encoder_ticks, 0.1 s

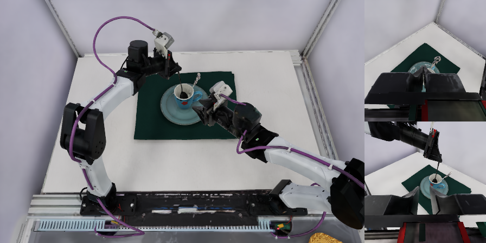R joints 43 67 37 26 -2 -1, 286 -25 254, 70 71 -7, 71 -70 0, 31. L joints -19 106 82 3 32 1, 475 48 228, 57 -76 -31, -75 -63 19, 2. Camera -168 6 957, 48 3 -87, 0 -100 -3
2538,2812,2473,2340,2029,2042,31,1833,3255,2980,2080,2413,2063,2

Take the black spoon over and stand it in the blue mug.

2538,2812,2473,2340,2029,2042,32,1832,3256,2978,2075,2414,2066,0
